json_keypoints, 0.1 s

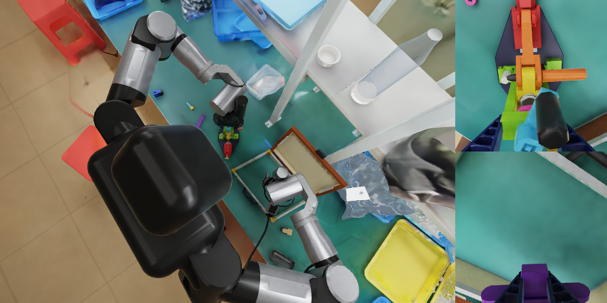R 314 -173 100, 5 -1 -100, -56 82 -3, 22. L 306 150 138, 1 0 -100, 74 -67 1, 46. Camera 118 -109 1044, 13 19 -97, 81 -58 0
{"right": {"points": [309.0, -171.7, 219.5, 326.2, -189.6, 100.3, 302.7, -155.4, 99.0]}, "left": {"points": [304.7, 149.3, 257.8, 330.2, 127.4, 138.0, 281.3, 171.7, 137.7]}}

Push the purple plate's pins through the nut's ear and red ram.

{"right": {"points": [306.1, -160.2, 210.5, 328.7, -168.5, 92.5, 314.8, -154.2, 90.6]}, "left": {"points": [304.7, 149.3, 257.8, 313.1, 142.8, 137.9, 298.3, 156.2, 137.8]}}
